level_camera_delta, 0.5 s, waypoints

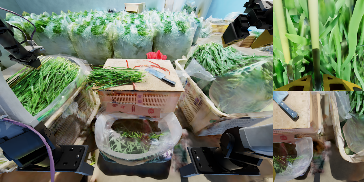R 356 106 343, 0 88 47, 100 2 -2, 93. L -558 275 473, -7 97 24, 98 11 -16, 7. Camera 801, 0 69 72, 100 -1 0

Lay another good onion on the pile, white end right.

R500500500 L504468495506500504498
